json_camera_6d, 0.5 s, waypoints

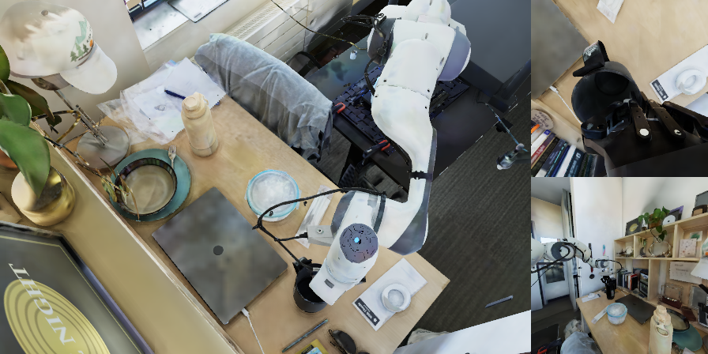R 175 275 1046, 1 45 89, 100 -2 0, 9. Camera 1219, -1 -45 -89
{"arm": {"position": [0.175, 0.275, 1.046], "rotation": [-0.021, -0.891, 0.454, 1.000, -0.025, -0.003], "gripper": 0.009}}

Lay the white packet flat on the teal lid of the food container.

{"arm": {"position": [0.176, 0.223, 1.003], "rotation": [0.024, -0.891, 0.452, 1.000, 0.014, -0.024], "gripper": 0.075}}
